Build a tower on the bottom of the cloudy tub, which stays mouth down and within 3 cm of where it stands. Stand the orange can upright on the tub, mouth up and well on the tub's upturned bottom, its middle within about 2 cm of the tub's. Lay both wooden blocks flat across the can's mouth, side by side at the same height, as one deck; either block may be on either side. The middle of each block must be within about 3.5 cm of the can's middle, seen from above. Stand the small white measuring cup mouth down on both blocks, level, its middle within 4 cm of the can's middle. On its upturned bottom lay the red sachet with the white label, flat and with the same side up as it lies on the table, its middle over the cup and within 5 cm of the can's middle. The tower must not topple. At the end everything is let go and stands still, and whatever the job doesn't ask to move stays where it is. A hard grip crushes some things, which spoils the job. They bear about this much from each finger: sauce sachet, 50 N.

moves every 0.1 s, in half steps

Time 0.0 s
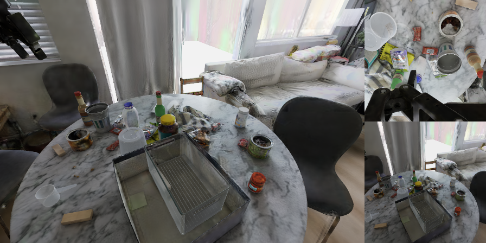C535 R398534372517597518411507544083e350456247

R498530501499512504460
R498558501498526506460
R495586505498536508460
R495598509497540510464
R498584508498534508474
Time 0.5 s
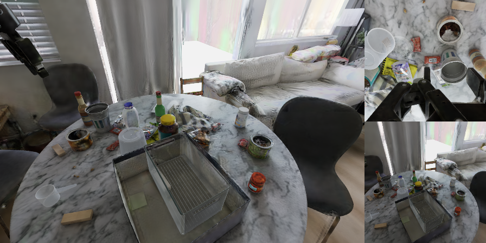C535 R396546372515598513419505558045e352455251

R502582509500536508484
R502582509500540506494
R500570508500536506500
R498578508498536506500
R500582508498538508500
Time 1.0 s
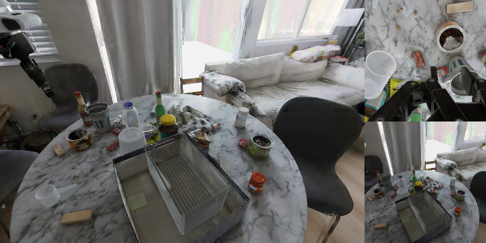C535 R396561372512599509434502575034e355455259

R500572508500534506500
R502580509498536506500
R502584509498538506500
R502574509499534504500
R502580509498534506500
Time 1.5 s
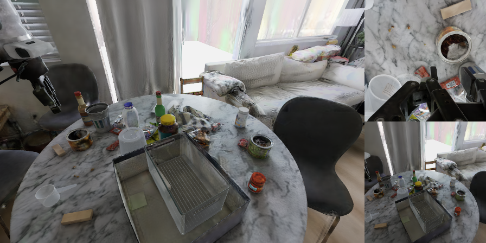C535 R395576373508600505452500588034e361455268

R502584509498538506500
R502574507498534506500
R502580509498534506500
R500578508498534506500
R500574508498532506500
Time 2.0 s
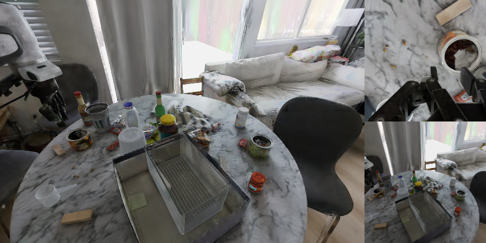C535 R394589373505600502470499595034e367457277

R502552509499522504500
R503542511499520502500
R505534512501518502500
R505530514501518502500
R505528512499516502500
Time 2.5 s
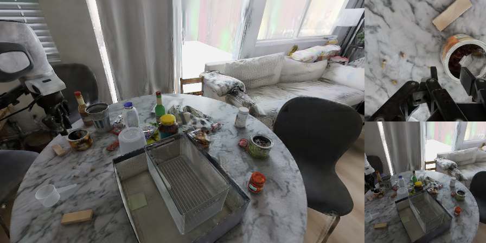C535 R393599373501600501484500599034e372459283

R507526512500514500500
R507522512500512500500
R509520513500510500500
R509520511500510500500
R509518511502510501500
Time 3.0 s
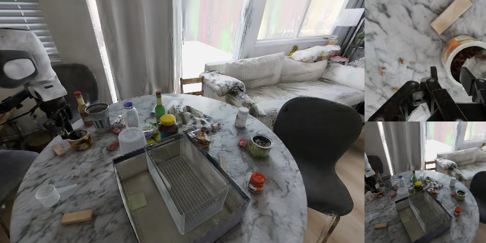C535 R393603373500600500490500600034e374461286

R509514511502508501500
R509508511
R509502511
R509500511
R508498510
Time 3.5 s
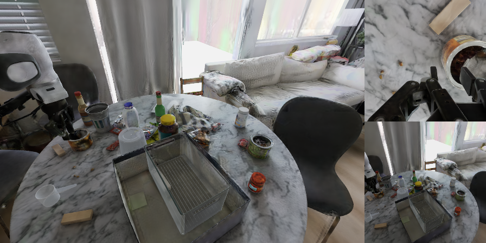C535 R393604373500600500493500600034e376461287

R508500508
R505500505
R503502503
hold
hold
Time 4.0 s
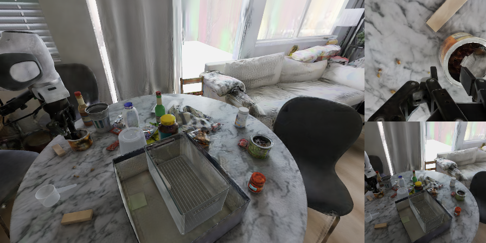C535 R394604374500600501493499600034e376462288

hold
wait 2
R499522498
R497544497
R495562496
R493570496
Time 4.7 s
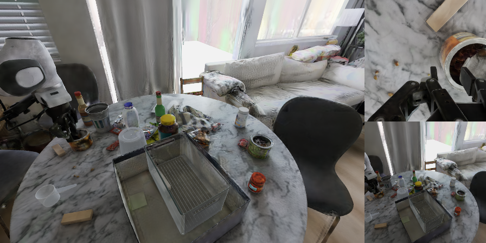C535 R394609374501600501493499600034e378463291

R492560500
R495544505
R496524507
R498510508
R496502505
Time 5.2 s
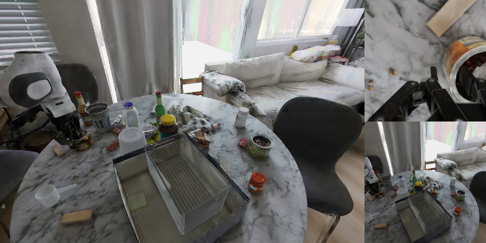C535 R394617374500600501493499600034e382467296

R497498503
R496498501499500498466
R498498499498500499466
R499498498498500499470
R501498498500500500480
